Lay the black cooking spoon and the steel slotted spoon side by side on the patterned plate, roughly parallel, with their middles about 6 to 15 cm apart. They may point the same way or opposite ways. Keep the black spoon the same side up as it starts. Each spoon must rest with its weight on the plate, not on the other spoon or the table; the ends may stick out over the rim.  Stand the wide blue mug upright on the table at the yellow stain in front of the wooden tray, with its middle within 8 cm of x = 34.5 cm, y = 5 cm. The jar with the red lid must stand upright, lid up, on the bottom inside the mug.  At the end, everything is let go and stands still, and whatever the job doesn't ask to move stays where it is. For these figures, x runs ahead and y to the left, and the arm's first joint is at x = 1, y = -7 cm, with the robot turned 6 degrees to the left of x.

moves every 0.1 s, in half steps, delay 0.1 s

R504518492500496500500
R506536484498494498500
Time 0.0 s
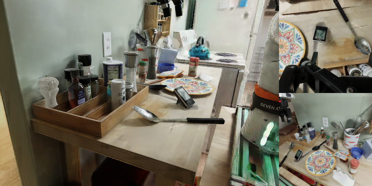C520 R531496417524597490445506417089e620418368

R513574468498486496491
R519604454496478496491
R523632442494468494484
R529646437494462494491
R531652435492458492483
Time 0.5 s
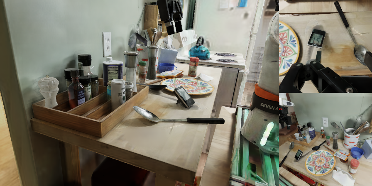C520 R534511411529595491454506411074e620418368

R533652435492456492490
R533650435492456492483
R531648437492454492490
R531644439492458492486
R529638443492462492493
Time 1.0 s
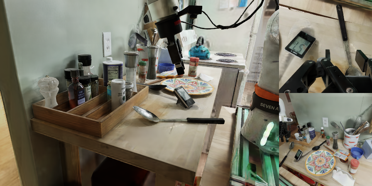C520 R539539399536593495480503402049e614417371

R525622451494468494492
R521606458496474496500
R515580470496482496500
R510562480498488498500
R504536490498492500500
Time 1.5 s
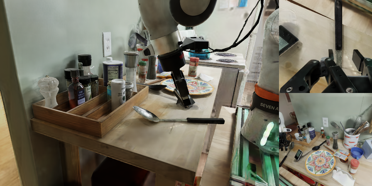C520 R543560390541591499496500400040e602416375

R502518496
R502506500
hold
hold
hold
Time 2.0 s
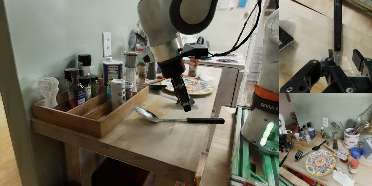C520 R543563389541591498497499400040e597416376

hold
hold
hold
hold
hold
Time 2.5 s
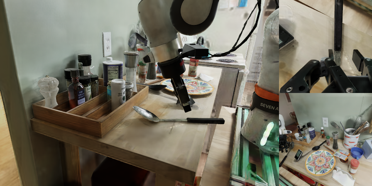C520 R543564390541591499499499400040e597416376

hold
hold
hold
R508520500
R518540500
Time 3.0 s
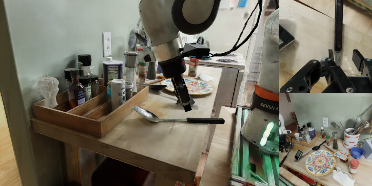C520 R544563390540592499499500400040e598416376

R528558499
R532570499
R528566499
R522556500
R512538502
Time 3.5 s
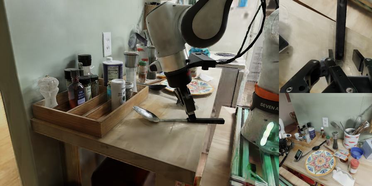C520 R548572389539592500501500400040e594416377

R504524504502506496500
R498514506502506496500
R498510506502506498500
R496508506
R496508506
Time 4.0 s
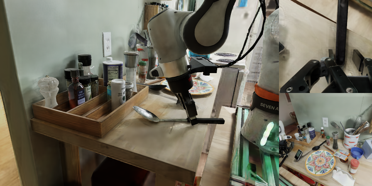C520 R550575389540592500502500400040e591417378

R498508504500504498461
R496508502500502498461
R496506500500502498464
R498504500500500498475
R502506500500500498483
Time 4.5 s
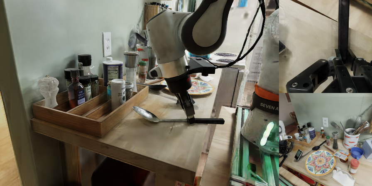C520 R549575390540592500499500400018e589417379

R502506500500500498483
R502506500500500498483
R502506500
R502506500
R502506500
R500484500
R498460500
R502418518
R507376534500502500490
R525360571498504502490
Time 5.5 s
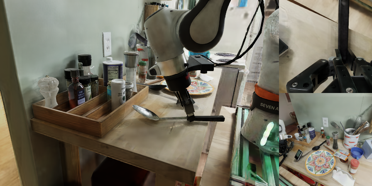C520 R549572391542591500498501400018e592417378

R544356597498506504490
R561378623496506504490
R573402634496506504490
R571434640496506504490
R565456643494508502490
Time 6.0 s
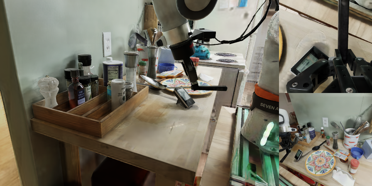C520 R556552413542591499492502400018e612416373

R551484647494508500490
R541506651494508498490
R531526655492508498490
R525542659492508498490
R527546663492508496490
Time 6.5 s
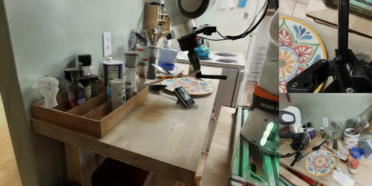C520 R567550441541591496484503401018e607416378

R529544667494508496490
R531538667494506496490
R533532665496504496490
R531528647496502498490
R527526627496502498490
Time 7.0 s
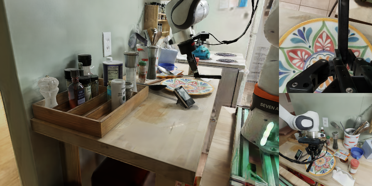C520 R574558471542590491476502403018e591419398

R516524592
R505522566
R493512538496498504490
R488504518496498506490
R488496506496498506490
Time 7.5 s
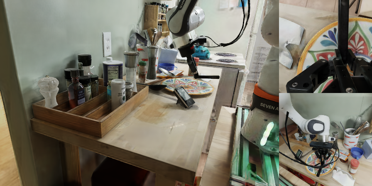C520 R579563486545589490475502403018e583425409

R488490500496498506490
R488488498496498506490
R488488498496498506490
R492490496496498506490
R496490494
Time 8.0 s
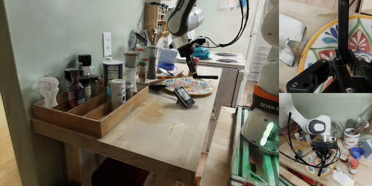C520 R578564487544589490475501403018e582425410

R498492494
R498492494
R498494492
R500496492
R500498494
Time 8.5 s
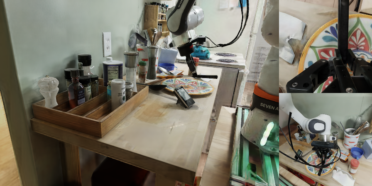C520 R577562487542590489476500403017e583425410

R502500494
R502502496
R502502496
hold
hold
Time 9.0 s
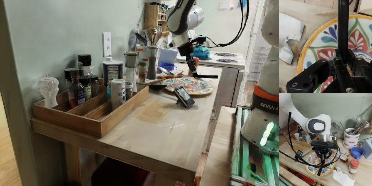C520 R578562487543590489476499403017e583425410

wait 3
R500514502
R500528502
R500542502
R498554506
R498554508
R498550510
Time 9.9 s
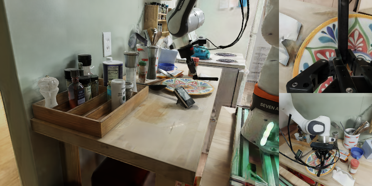C520 R578566485542590489476499403017e582425410

R498538510
R498526512
R498518512
R496516512
R496514512
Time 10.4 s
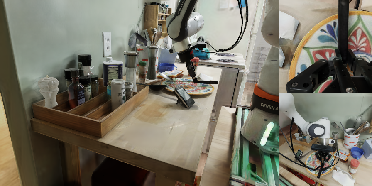C520 R578569485543590488477499403017e580427413

R496516512
R498514510502502498523
R498512510502502498523
R498506508502500498523
R498504506500500500513
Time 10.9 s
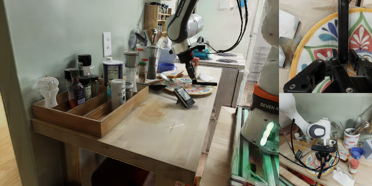C520 R578571486543590489476500403027e579428414

hold
hold
hold
hold
hold
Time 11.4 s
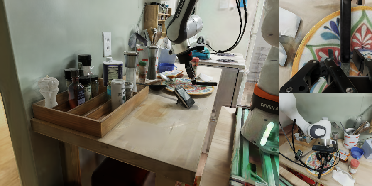C520 R577572487543590489476500403041e579428414

R498478498
R494460500
R464434487502504504500
R435414473504508508500
R397418452508516516500
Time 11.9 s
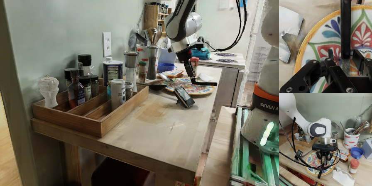C520 R575568488542590490475501403041e580427413

R371432435510520522500
R357454429511526528500
R358472425511530532500
R355488437513532534500
R355496451515532534500
